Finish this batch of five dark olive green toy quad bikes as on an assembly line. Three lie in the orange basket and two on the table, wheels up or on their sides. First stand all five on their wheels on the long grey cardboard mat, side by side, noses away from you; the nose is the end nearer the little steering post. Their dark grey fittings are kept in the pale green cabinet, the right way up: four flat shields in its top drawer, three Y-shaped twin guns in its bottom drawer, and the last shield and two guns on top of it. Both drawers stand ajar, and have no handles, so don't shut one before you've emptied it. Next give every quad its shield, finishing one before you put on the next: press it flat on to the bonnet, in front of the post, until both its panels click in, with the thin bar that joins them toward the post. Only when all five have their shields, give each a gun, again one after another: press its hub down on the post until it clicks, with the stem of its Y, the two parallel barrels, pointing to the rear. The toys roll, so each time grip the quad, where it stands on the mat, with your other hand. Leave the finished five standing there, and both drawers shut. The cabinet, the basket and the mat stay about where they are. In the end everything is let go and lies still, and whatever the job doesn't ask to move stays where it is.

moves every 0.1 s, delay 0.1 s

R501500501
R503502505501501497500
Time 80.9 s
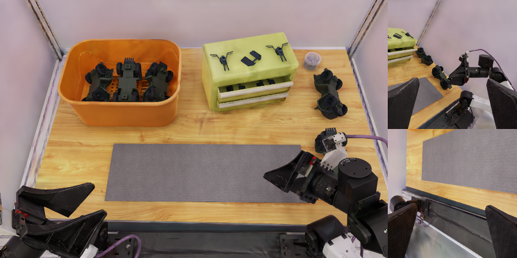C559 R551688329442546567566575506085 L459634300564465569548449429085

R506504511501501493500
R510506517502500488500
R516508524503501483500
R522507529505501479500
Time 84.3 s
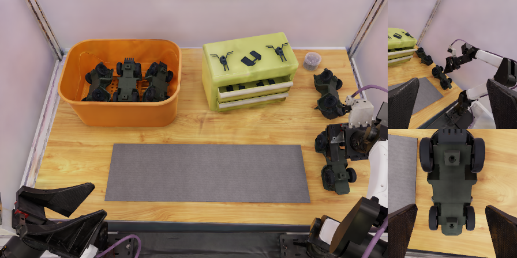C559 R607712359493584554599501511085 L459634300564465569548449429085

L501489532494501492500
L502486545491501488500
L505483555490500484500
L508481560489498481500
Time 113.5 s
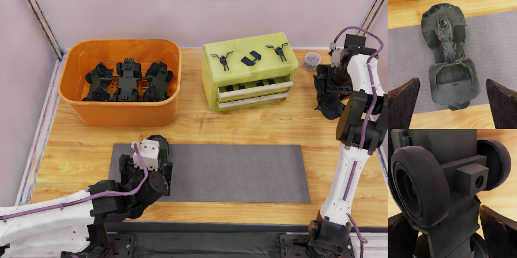C559 R617731421500595532600502492070 L471713346513549586598506482083

R475463468500498511490 L516486502510517502500
R473469467499498513490 L516486501510517501500
R470473463498498514490 L516486501510518501500
R476476472499499512490 L515487501508514499500
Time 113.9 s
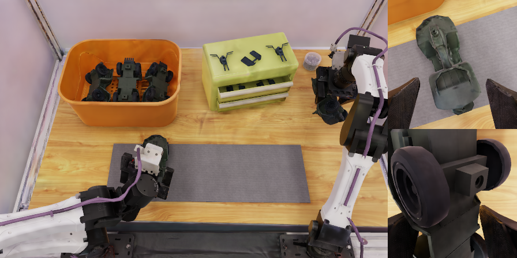C559 R610725410490596527599512494070 L472711346526542587593513466083

R474474473499499512490 L516486501508514499500
R471473473500499513490 L516487501508514499500
R466474466498498515490 L516488500509516499500
R471475473498499513490 L514487501508512498500
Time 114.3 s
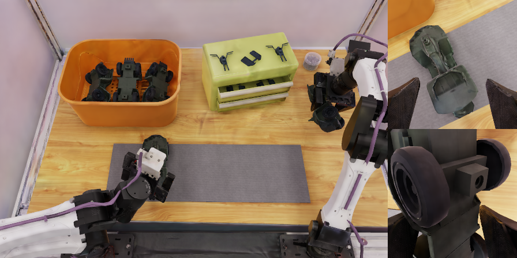C559 R604723400481596522598521495070 L474709345537538585587518454083

R469473475499499513490 L515486501508513498500
R466475473498499514490 L516486501508514498500
R460477465496498516490 L516486501509515498500
R465477472497499514490 L514487501508512497500
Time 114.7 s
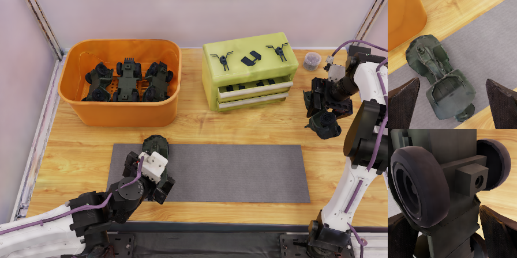C559 R598720392472594518595530495070 L476709345546534582581522446083

R462476474497498514490 L516484500509514496500
R459476473496498515490 L516484500509515497500
R453477467495498517490 L516484500510516497500
R460478473496499515490 L515483500509513497500
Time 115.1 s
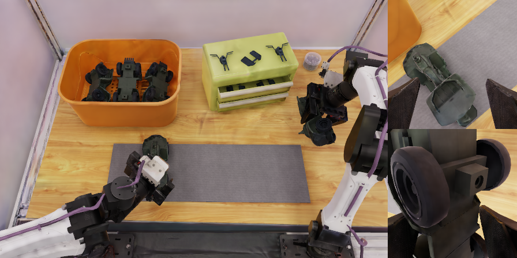C559 R590718385463592513592538496070 L478707345555529578574527438083

R459477472496499515490 L517483499509514497500
R459477472495499516490 L517483499510515497500
R453478467494498518490 L517483499511517497500
R461478474495499515490 L515484499509514496500
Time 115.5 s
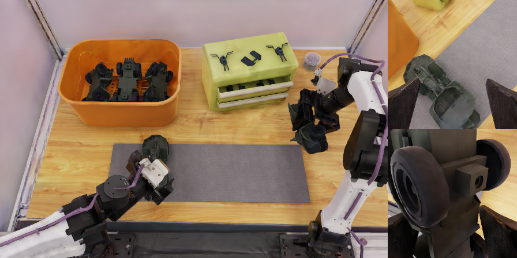C559 R581716377454588508588546495070 L480706345563525574567532433083

R459477474494499516490 L517483498509515496500
R458476473494499516490 L518481497510517496500
R452477467492499518490 L518480497511518496500
R459478472493499516490 L516481497510515496500
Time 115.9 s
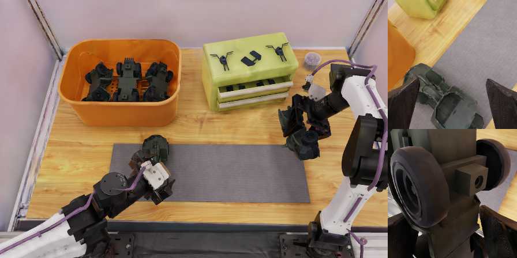C559 R572714370446584502584554495070 L482705346570523567558536427083

R459476473493500516490 L518481496511516496500
R458475473493500517490 L518481496511517496500
R453475467491500518490 L517480497512518496500
R460476474493500516490 L515480497511515495500
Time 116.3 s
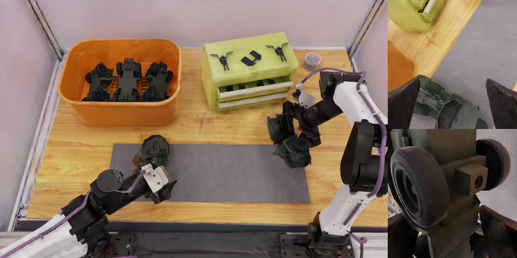C559 R563712363438578495578562494070 L484704345578519560549541423083

R460475475493500517490 L517481495511516496500
R459475475492500517490 L518483495511518497500
R454475469491500519490 L517482496512518497500
R461476476493500516490 L514483497510515497500
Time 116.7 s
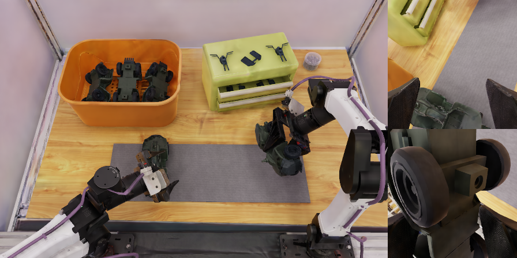C559 R553710355431572488573568491070 L486702345584516551539546421083

R461474478493501517490 L515482494511516497500
R460473479493501518490 L515481494512517497500
R455474473491500519490 L515481496513518497500
R462475478493500517490 L513482497511515497500
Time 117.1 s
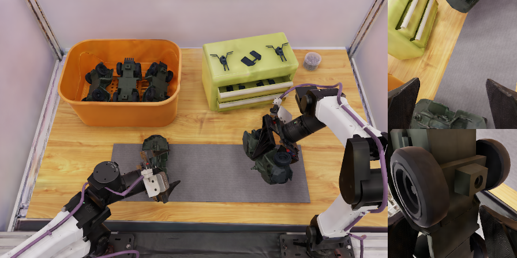C559 R544708347425564483566574488070 L489702344590515542529551419083

R462473480493500517490 L514480495512516496500
R461471480492501518490 L515477494513518496500
R456471475491499519490 L515477496514519496500
R464472479492500517490 L513478497512515497500
